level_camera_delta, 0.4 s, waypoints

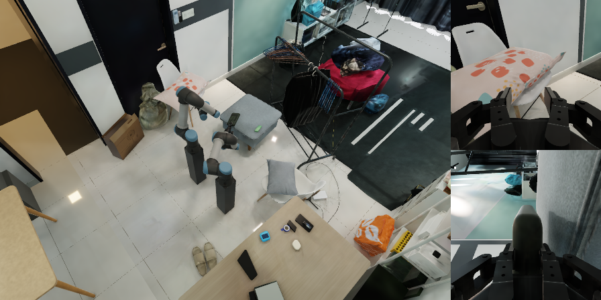R 70 2280 2079, 37 0 93, 0 100 0, 24. L -289 2029 2154, -22 25 94, 97 17 18, 43. Camera 2728, 0 80 60, 100 0 0

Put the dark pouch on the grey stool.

R497504500500500500476 L500500500500500500499
